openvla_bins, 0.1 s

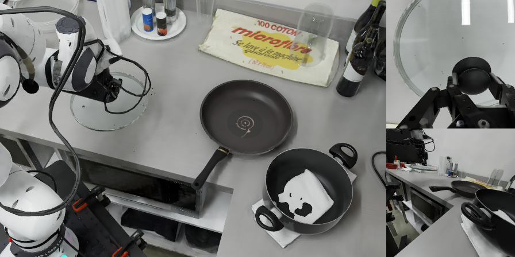R -266 -115 1295, 7 39 92, -94 -27 19, 47. Camera 1151, 1 -59 -81

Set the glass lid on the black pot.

148 136 121 129 136 140 21
